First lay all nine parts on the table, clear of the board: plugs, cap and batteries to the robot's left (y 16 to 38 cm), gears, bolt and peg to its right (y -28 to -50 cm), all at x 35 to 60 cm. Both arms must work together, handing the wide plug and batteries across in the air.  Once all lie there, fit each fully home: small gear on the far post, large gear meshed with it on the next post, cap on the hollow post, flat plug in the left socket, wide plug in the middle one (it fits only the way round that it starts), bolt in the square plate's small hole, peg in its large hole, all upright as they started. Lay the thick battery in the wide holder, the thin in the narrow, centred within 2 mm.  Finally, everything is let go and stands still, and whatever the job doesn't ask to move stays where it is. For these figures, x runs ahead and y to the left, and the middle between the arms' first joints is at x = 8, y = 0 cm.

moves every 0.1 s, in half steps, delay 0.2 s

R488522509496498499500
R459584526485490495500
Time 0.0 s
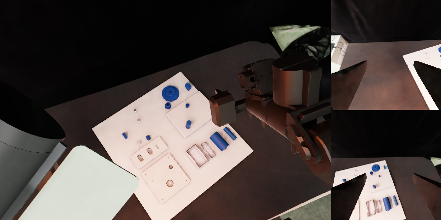C566 R536621320471561574593499537085 L422626277474567570595502533087

R425660537472482488500
R408716524466478483500
R414730497464478481500
R437702475470480483500
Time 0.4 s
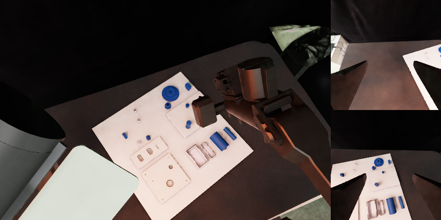C566 R527643325469572563589500545085 L422626277474567570594502533086

R465632473481486487500
R488554487493494495500
R499510497
hold
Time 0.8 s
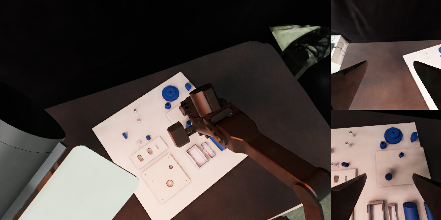C566 R516676321471584545583500555085 L422626277474567570594502533086

hold
hold
hold
hold
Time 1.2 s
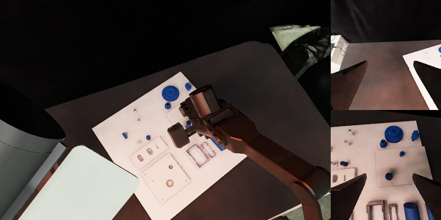C566 R516677321471584545583500555085 L422626277474567570594502533086

R500512500498500499460
R497522501500500500460
R497530501501500498462
R497530501501500498483
R499528502
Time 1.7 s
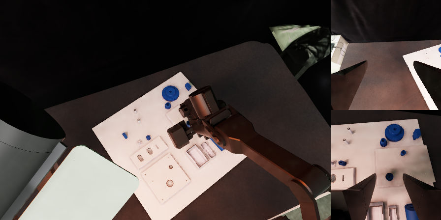C566 R516680321470584545583500555039 L422626277474567570594502533086

R501528503
R499520502
R500514500
R499510502
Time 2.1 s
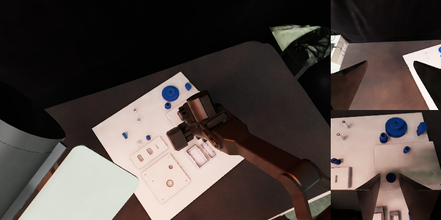C566 R515685321471585545583499556033 L422626277474567570594502533086

R500510500
R500506500
R500500500500500500476
R500500500500500500476
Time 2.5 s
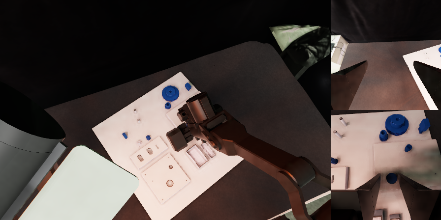C566 R515687321471584545583499556032 L422626277474567570594502533086

R500500500500500500490
hold
hold
hold
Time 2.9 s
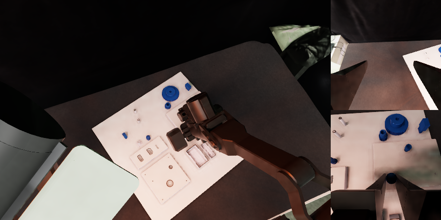C566 R515687321471585545583499555013 L422626277474567570594502533086

R500496500500500500504
R500490500
R498486499
R500486500
R500486500
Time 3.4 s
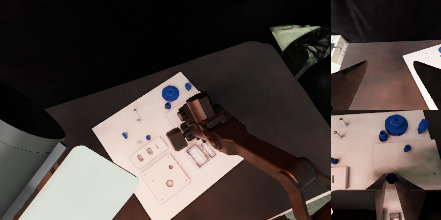C566 R515686321471585545583499555013 L422626277474567570594502533086

R499484502
R498478499
R498472499
R500468500
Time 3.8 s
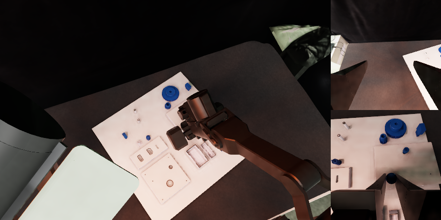C566 R515683321471585545583499555013 L422626277474567570594502533086

R501474503
R500486500
R500496500
hold
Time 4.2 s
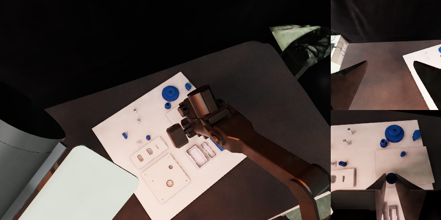C566 R516678321471585545583499555013 L422626277474567570594502533086

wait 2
R508502513500504500500
R537502551500516500500
R578506596500532500500
R620512628502544501500
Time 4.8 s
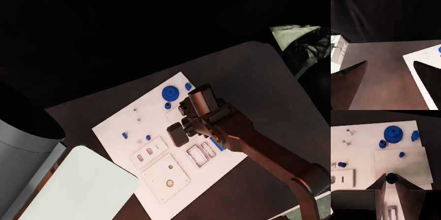C566 R517678324472585546585499553013 L422626277474567570594502533086

R657518637500552500500
R677524628500552500500
R680526603500548500500
R655526571500538500500
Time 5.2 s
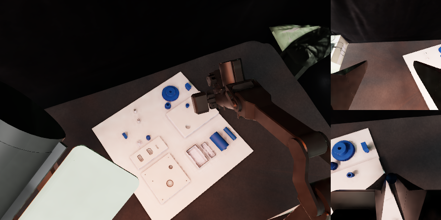C566 R542681348487584552597499526013 L422626277474567570594502533086

R602518541500524500500
R541506517500510500500
R507502505
hold
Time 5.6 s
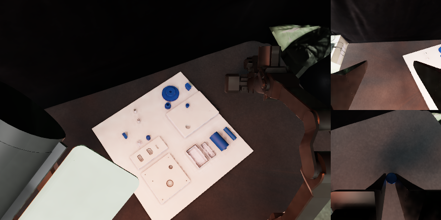C566 R568686361500584553600499502013 L422626277474567570594502533086

hold
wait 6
R500508500
R500518500
R500514500
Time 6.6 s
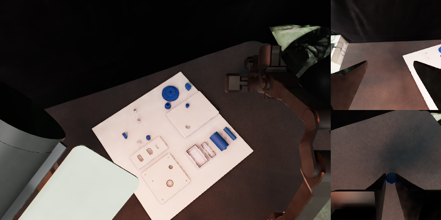C566 R568686361500584554600499502013 L422626277474567570594502533086

R498508499
R498504499
R500506500
R500504500
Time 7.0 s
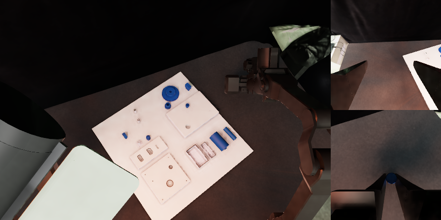C566 R568688361500585553600499502013 L422626277474567570594502533086

hold
R500502500500500500517
R500502500500500500517
R498502499500500500512
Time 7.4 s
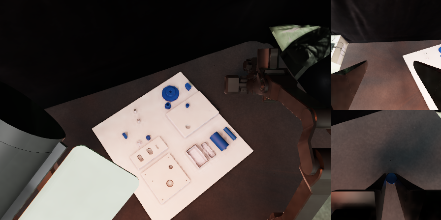C566 R569689361500584554600499502015 L422626277474567570594502533086

hold
hold
hold
hold
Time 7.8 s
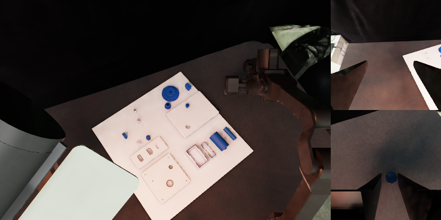C566 R569689361500585553600499502028 L422626277474567570594502533086

hold
R500488500
R500482500
R499476502
R500478500
R500474500
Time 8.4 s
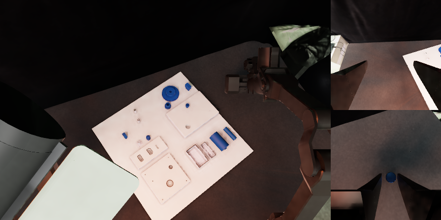C566 R569687361500584554600499502028 L422626277474567570594502533086

R500474500
R500472500
R500472500
R500468500
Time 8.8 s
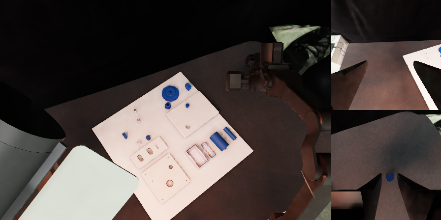C566 R569682361500584554600499502028 L422626277474567570594502533086

R500478500
R500490500
hold
hold
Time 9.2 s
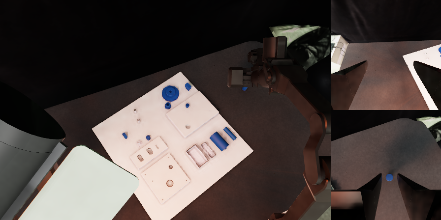C566 R568677361500584554600499502028 L422626277474567570594502533086

hold
R475502498500494500500
R408512484500478500500
R330520460500458500500
R283526430500446500500
R283530407498444499500
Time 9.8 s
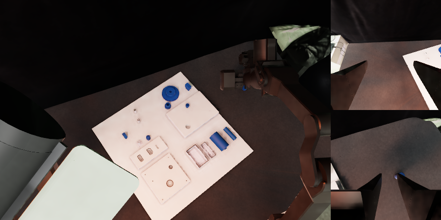C566 R557678359495584553599499512028 L422626277474567570594502533086

R324524405500452500500
R389516430500468500500
R458506470500486500500
R493500495
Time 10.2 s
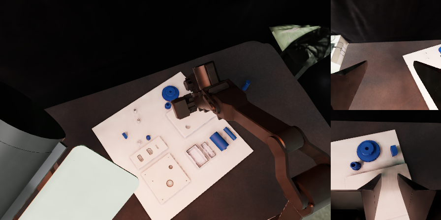C566 R518683342477585548589499545028 L422626277474567570594502533086

hold
hold
hold
hold
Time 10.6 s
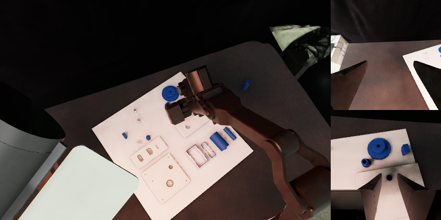C566 R515684340475584547588499548028 L422626277474567570594502533086

R500510500
R500518500
R500522500
R500520500
R500518500
R500514500
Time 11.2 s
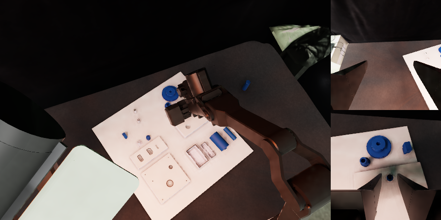C566 R515686340475584547588499548028 L422626277474567570594502533086

R500508500
hold
R500502500500500500478
R500502500500500500478
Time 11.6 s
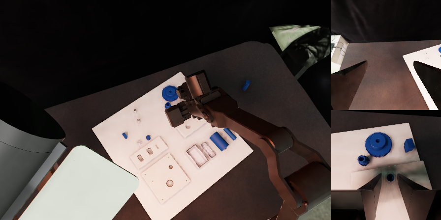C566 R515689340475584547588499548028 L422626277474567570594502533086

R501502498500500500490
hold
hold
hold
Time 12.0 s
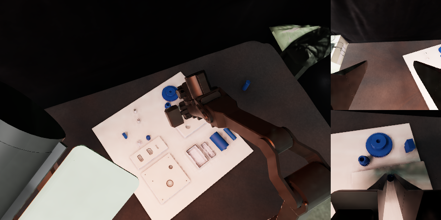C566 R515689340474584547587499548010 L422626277474567570594502533086

R500496500
R500490500
R500486500
R497484501
R497484501
R499484502
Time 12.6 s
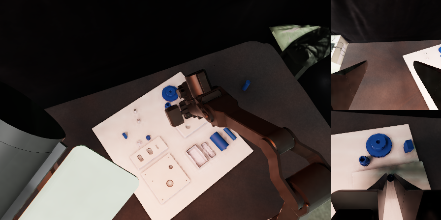C566 R515687340475585547588499548010 L422626277474567570594502533086

R498478499
R498470499
R497468501
R499468502
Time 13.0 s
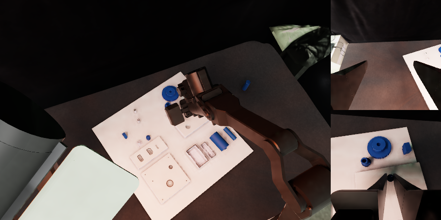C566 R515684340475585547588499548009 L422626277474567570594502533086

R497466501
R498468499
R497480501
R499492502
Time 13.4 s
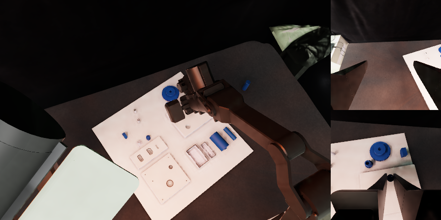C566 R515678340475585547588499548009 L422626277474567570594502533086

hold
R497496501
R497496501
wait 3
R522504504500504500500
R576518513500518500500
R640536512500534500500
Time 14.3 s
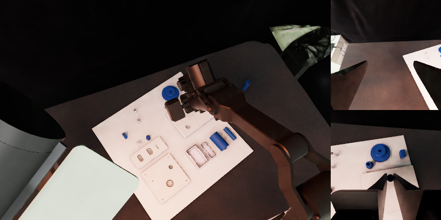C566 R516677340475584547588499548009 L422626277474567570594502533086

R670544501500542500500
R658540487498538499500
R606528483498526499500
R544512490500510500500
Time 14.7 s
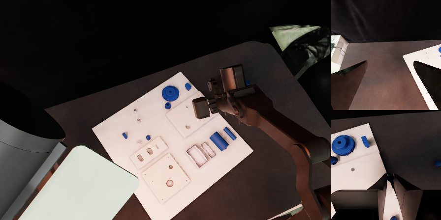C566 R542683341486584552596499527009 L422626277474567570594502533086

R507502498
hold
hold
hold
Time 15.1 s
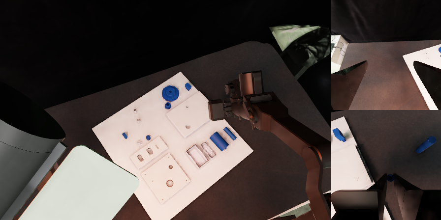C566 R551685340491584553598499519009 L422626277474567570594502533086

hold
R499510497
R498516499
R498514499
R500512500
R501512498
R501514498
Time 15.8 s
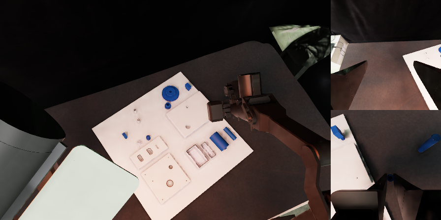C566 R551687339490584553598499520009 L422626277474567570594502533086

R500510500
R498508499
R499506497
R501506498
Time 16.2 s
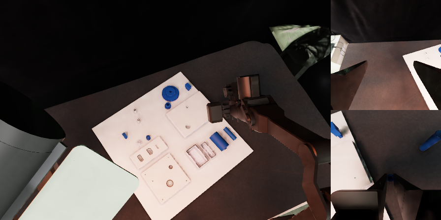C566 R551689339490584553598499520009 L422626277474567570594502533086

R500504500
hold
R501502498500500500517
R501502498500500500517
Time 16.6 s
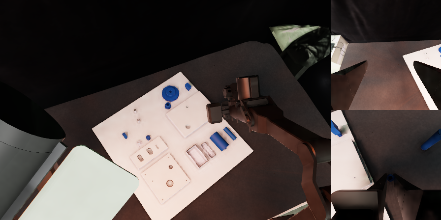C566 R551690339490584553598499520009 L422626277474567570594502533086

R501502498500500500512
hold
hold
hold
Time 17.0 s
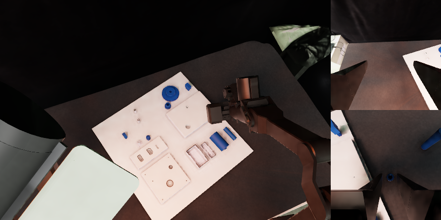C566 R551690339490584553598499520025 L422626277474567570594502533086

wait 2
R500494500
R500488500
R499482502
R499482502
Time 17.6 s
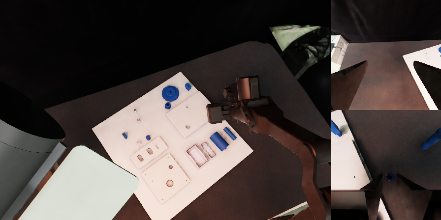C566 R551690339490584553598499520024 L422626277474567570594502533086

R500482500500500500507
R500480500500500500507
R500488500500500500505
R499494502
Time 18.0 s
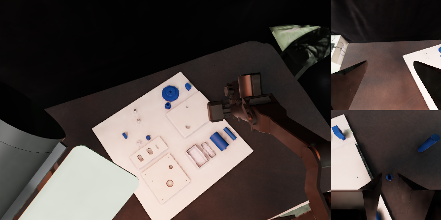C566 R551686339490584553598499520029 L422626277474567570594502533086

hold
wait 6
R481500506500494500500
R425498520500482500500
R353494530500466500500
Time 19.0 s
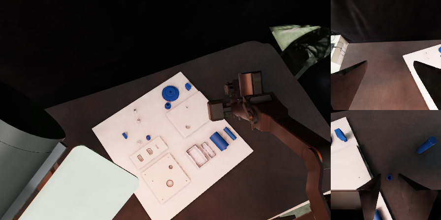C566 R550685339490584553598499520031 L422626277474567570594502533086

R298496523500454500500
R284500505500450500500
R309502489500458500500
R372502484500472500500
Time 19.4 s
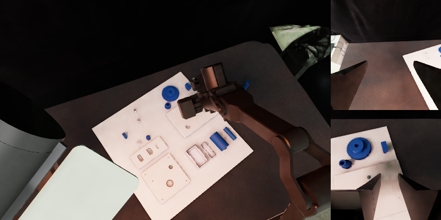C566 R520685344477584549590499544031 L422626277474567570594502533086

R448502492500488500500
R491502501
R502502501
hold
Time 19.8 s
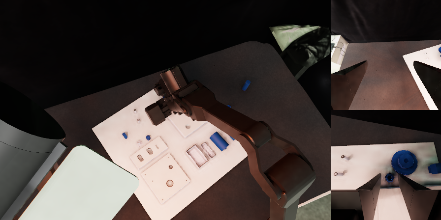C566 R499686341470585544581499558031 L422626277474567570594502533086

hold
hold
hold
hold
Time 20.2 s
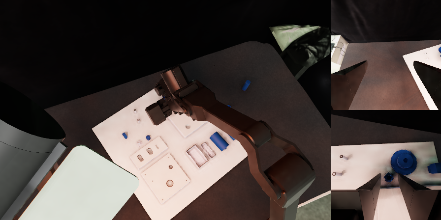C566 R499686341470585544581499558031 L422626277474567570594502533086

hold
R499504502
R498512499
R498516499
R500518500
R500516500
R499514502
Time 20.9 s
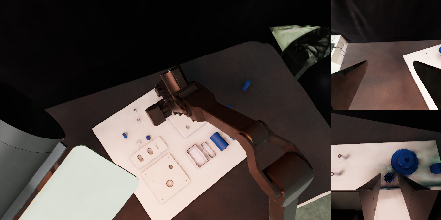C566 R499688341470584544581499558031 L422626277474567570594502533086

R500508500
R500504500
R500502500500500500477
R500502500500500500477
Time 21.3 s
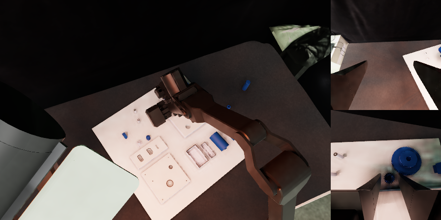C566 R499690341470585544581499558031 L422626277474567570594502533086

R500502500500500500489
hold
hold
hold
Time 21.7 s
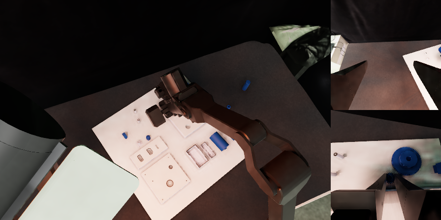C566 R499690342469584544581499558012 L422626277474567570594502533086

R500496500500500500504
R500494500
R500482500
R500472500
R500468500
R498474499
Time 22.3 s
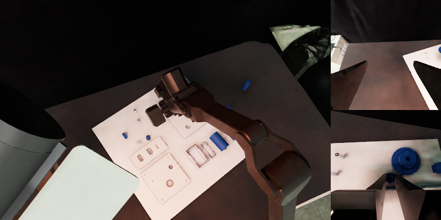C566 R499688341470585544581499558012 L422626277474567570594502533086

R499486502
R500494500
R500498500
hold
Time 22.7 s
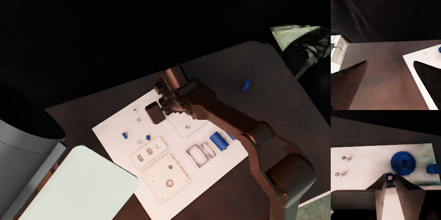C566 R499684341470585544581499558012 L422626277474567570594502533086

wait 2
R517498506500504500500
R565496519500516500500
R629492532500530500500
R684490532500542500500
R717490518500550500500
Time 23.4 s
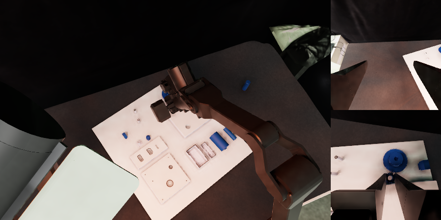C566 R507684344473585546585499553012 L422626277474567570594502533086

R725492496500552500500
R711496474500552500500
R683498459500546500500
R637502456500536500500
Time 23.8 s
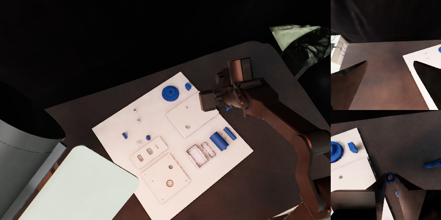C566 R549682346490585552598499521012 L422626277474567570594502533086

R582502468500522500500
R530500487502510501500
R505500498
hold
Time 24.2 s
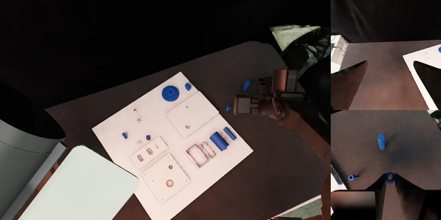C566 R573682339501585553600499499012 L422626277474567570594502533086

hold
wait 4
R500508500
R500518500
R500522500
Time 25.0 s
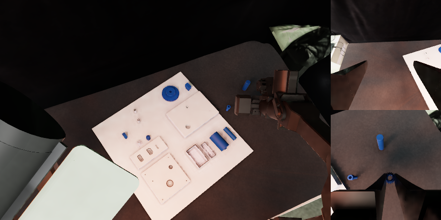C566 R573682339501584554600499499012 L422626277474567570594502533086

R500524500
R500524500
R499524502
R500524500
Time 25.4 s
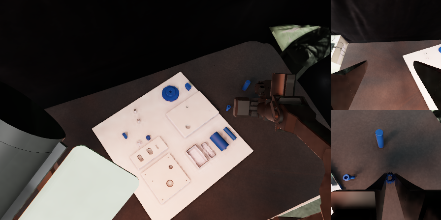C566 R573686339501584554600499499012 L422626277474567570594502533086

R500524500
R501518498
R500510500
R500506500
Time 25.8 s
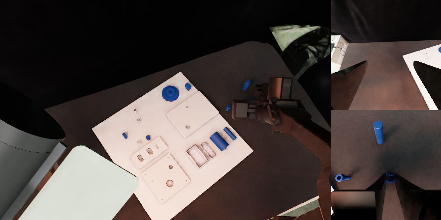C566 R573690339501584554600499499012 L422626277474567570594502533086

R500506500
hold
hold
R500500500500498500517
